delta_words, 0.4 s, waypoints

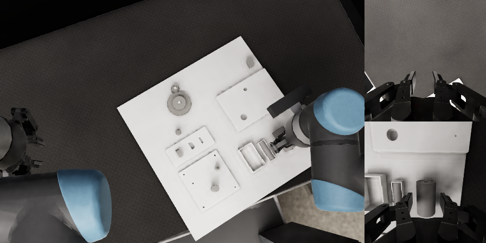R 253 794 125, 0 100 0, 84 0 54, 45. L -273 608 69, 0 100 0, 6 0 100, 28. Camera 833, 0 98 21, 100 0 0

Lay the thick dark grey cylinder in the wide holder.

R close 40 L close 1
